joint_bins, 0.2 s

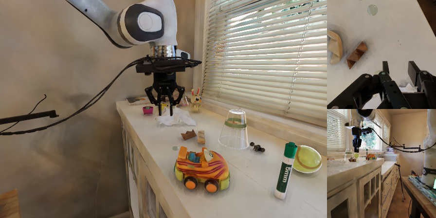R joints -12 3 4 -118 -1 124 -42, 568 -75 96, 4 -1 -100, -58 81 -3, 36. Camera 194 -461 263, 66 70 -28, 73 -69 -1

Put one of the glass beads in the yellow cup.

125 127 125 127 126 126 119 104
